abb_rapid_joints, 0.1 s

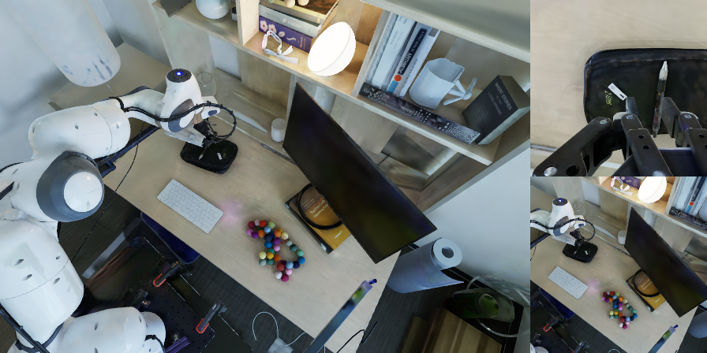R joints 55 40 -31 -96 24 129 -5, 598 323 158, -1 -1 -100, -31 95 -1, 28. Camera 282 -257 1076, 35 29 -89, 64 -76 0
MoveAbsJ [55.0,39.6,-31.1,-95.7,24.0,129.2,-5.1], vmax, fine, tool0;
g_MoveTo 28.1;

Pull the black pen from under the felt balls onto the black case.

MoveAbsJ [55.1,39.1,-31.2,-96.6,24.1,129.9,-5.4], vmax, fine, tool0;
g_MoveTo 28.5;
